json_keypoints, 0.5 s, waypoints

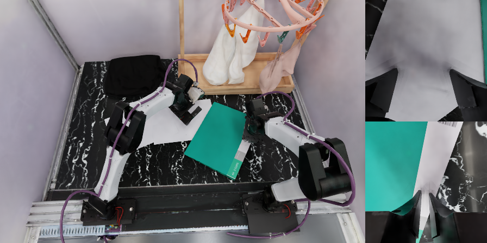R 264 -269 39, 33 -11 -94, -31 -95 0, 14. L 404 14 19, 22 -27 -94, -79 -62 0, 91. Camera -104 20 899, 48 -1 -88, -4 -100 -1
{"right": {"points": [223.5, -255.9, 151.4, 268.7, -253.1, 39.0, 258.4, -285.3, 39.1]}, "left": {"points": [377.8, 46.6, 131.1, 359.9, -20.2, 18.3, 447.5, 48.3, 18.7]}}

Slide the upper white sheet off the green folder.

{"right": {"points": [227.2, -254.9, 137.0, 273.4, -252.8, 25.0, 263.0, -284.9, 25.2]}, "left": {"points": [372.1, 65.7, 117.5, 354.6, -1.7, 5.0, 441.6, 67.5, 5.0]}}
